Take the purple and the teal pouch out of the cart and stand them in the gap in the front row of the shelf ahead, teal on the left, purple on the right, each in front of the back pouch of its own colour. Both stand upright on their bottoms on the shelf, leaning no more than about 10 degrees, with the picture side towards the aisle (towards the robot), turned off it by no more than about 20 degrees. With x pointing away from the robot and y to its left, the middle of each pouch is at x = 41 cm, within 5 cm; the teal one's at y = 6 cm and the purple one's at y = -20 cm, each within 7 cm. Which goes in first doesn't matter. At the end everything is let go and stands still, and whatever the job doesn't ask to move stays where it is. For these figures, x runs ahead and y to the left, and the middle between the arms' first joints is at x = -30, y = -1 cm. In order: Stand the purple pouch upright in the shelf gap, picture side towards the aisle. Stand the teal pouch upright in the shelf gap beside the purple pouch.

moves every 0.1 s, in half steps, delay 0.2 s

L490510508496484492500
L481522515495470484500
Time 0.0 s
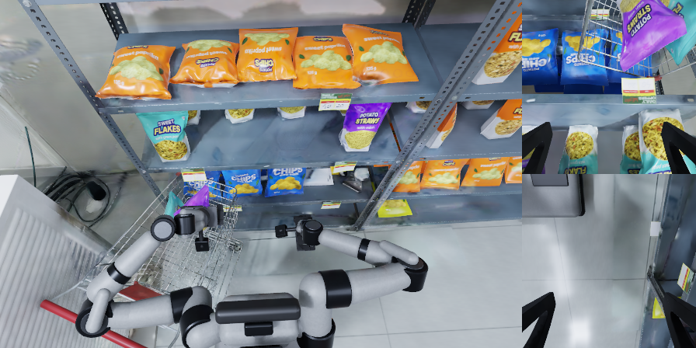C559 R539798353500600503495497600089e596712300 L451750361498583555400500495089e390724276

L469538523489454473494
L461544526488442467494
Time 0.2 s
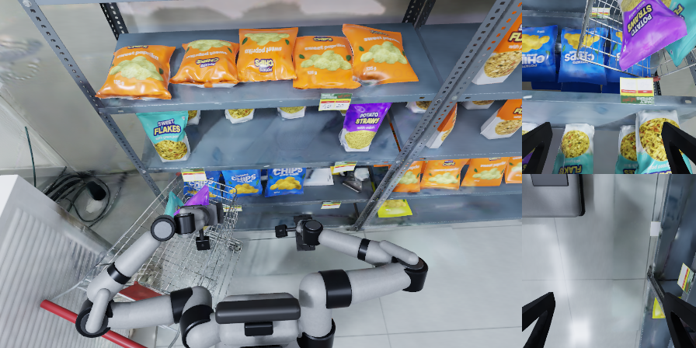C559 R539798353500600503495497600089e596712300 L450751363497584555401504489089e390725276

L459548528486438465492
L459546528486438465495
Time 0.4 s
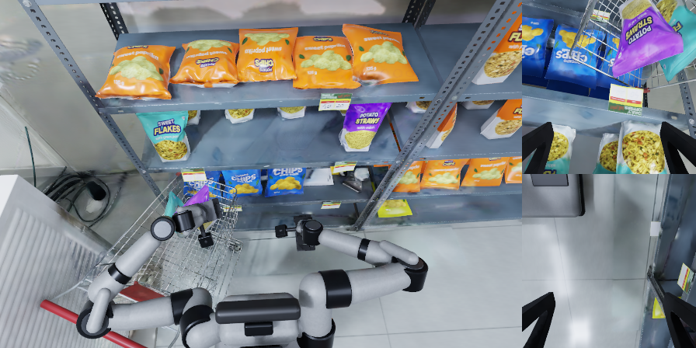C559 R539798353500600503495497600089e596712300 L447754365496586551405513472085e390727275

L459548528486438465493
L461548528486440465500
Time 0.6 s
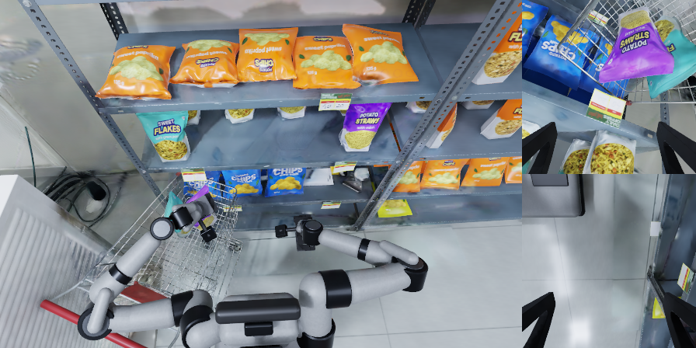C559 R539798353500600503495497600089e596712300 L443759369497588547416523451080e390729274

L463548528486440465493
L465544530488440465495
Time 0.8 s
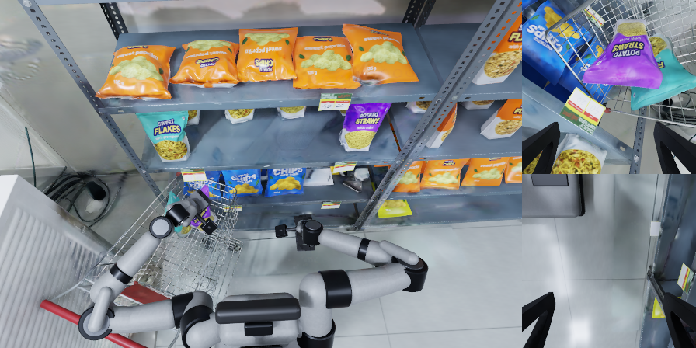C559 R539798353500600503495497600089e596712300 L438763372497591542433530432075e390730274

L467546530488442465493
L465546530488442465500
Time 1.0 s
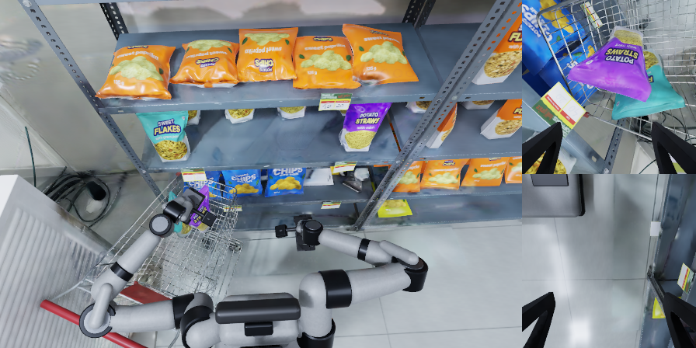C559 R539798353500600503495497600089e596712300 L434768375500593538454533418071e390730276

L465546530486440465493e500470534
L465546530486440467495e502462538
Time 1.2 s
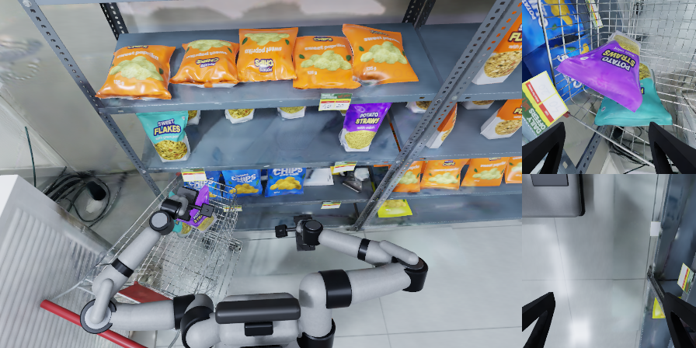C559 R539798353500600503495497600089e596712300 L431772378505594534477534409066e390729278

L464528536491440470493
L464518544495440470500
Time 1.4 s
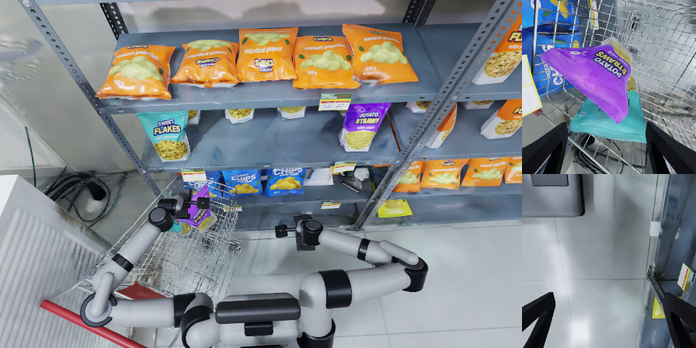C559 R539798353500600503495497600089e596712300 L427780380510595528502528404062e390727281

L464540532488440467493
L465554526484442465495e514476545
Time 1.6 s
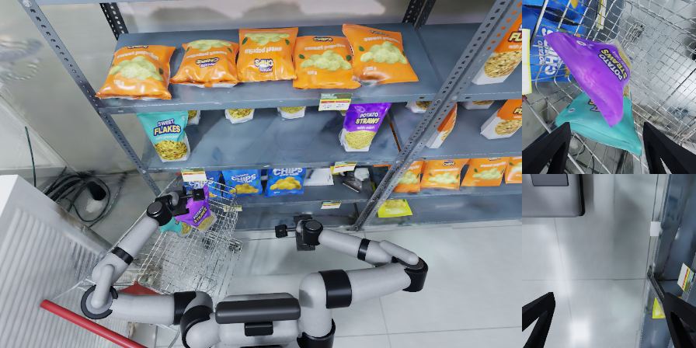C559 R539798353500600503495497600089e596712300 L423781385514594530526526407057e391724285

L469548525487448471494e512474541
L473526527491456478500
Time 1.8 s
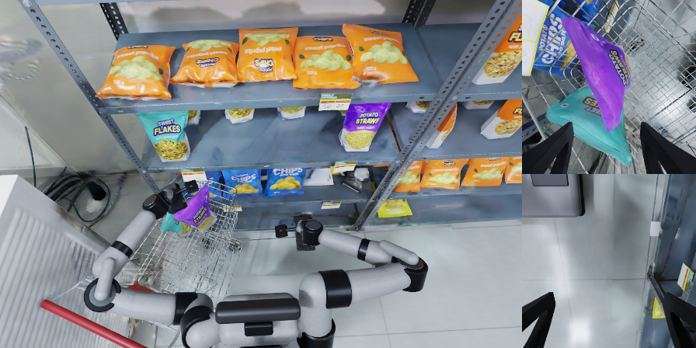C559 R539798353500600503495497600089e596712300 L419786388520593529549517414053e392723289

L485504527497470484500
L485514513497478488500
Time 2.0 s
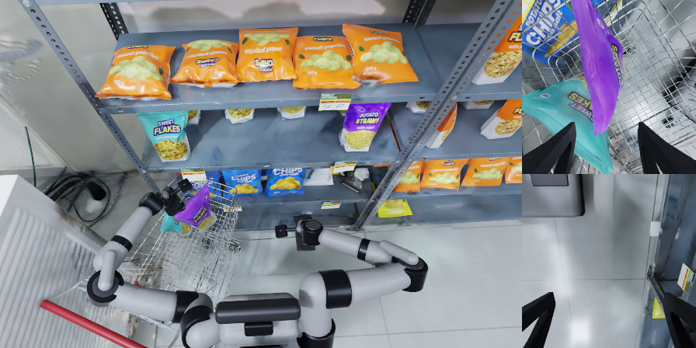C559 R539798353500600503495497600089e596712300 L416791389524593529565507424049e393721293

L496516500496490494500e503488512
Le504482508
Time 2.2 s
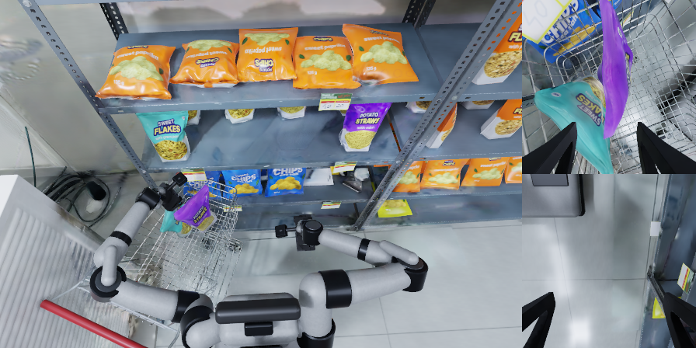C559 R539798353500600503495497600089e596712300 L413791392526592531572503431048e394720296

L506490506
L512484511
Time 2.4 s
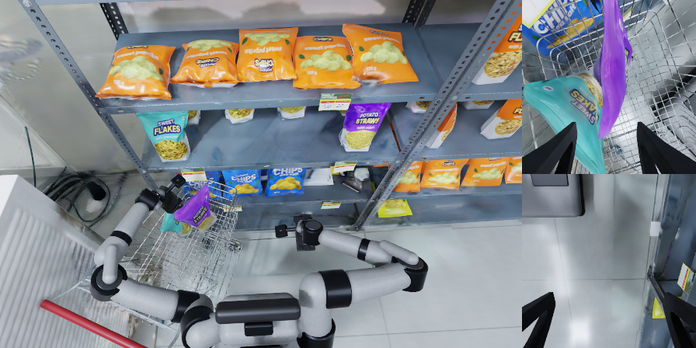C559 R539798353500600503495497600089e596712300 L412795391526592529575500434048e395720296

L510492506
L508492504
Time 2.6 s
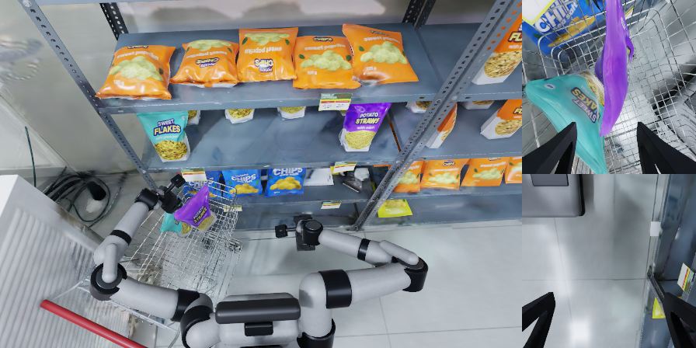C559 R539798353500600503495497600089e596712300 L412794391525592529575500434048e395719297

L506494504
L504496502
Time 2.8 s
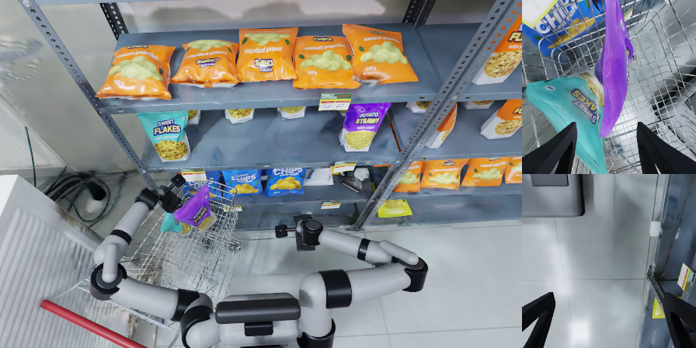C559 R539798353500600503495497600089e596712300 L412794392526592530575500434048e395719297

hold
hold
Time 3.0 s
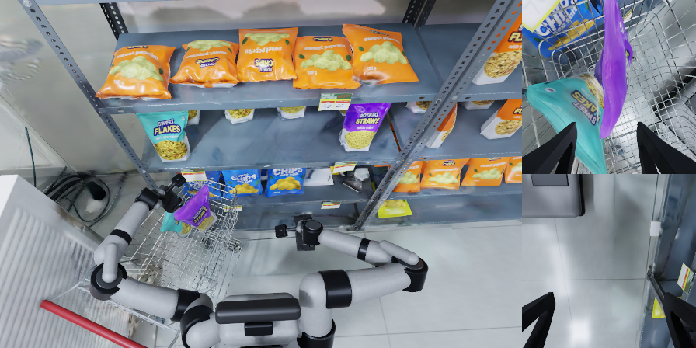C559 R539798353500600503495497600089e596712300 L413793392526592530575500433048e395719297

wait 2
L508526510
L515554521
L515566517
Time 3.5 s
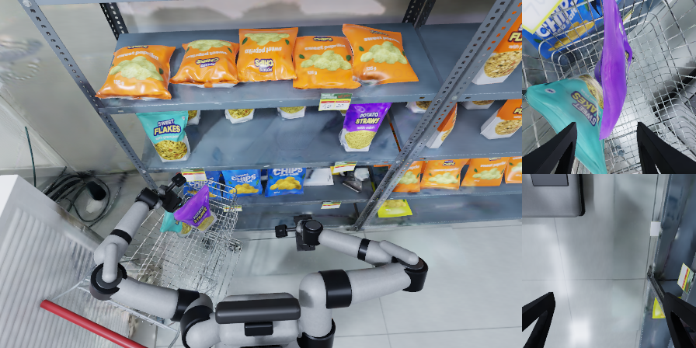C559 R539798353500600503495497600089e596712300 L414793393526592531574501433048e395719297

L516574511e524496543
L513566517500500500500e528492547
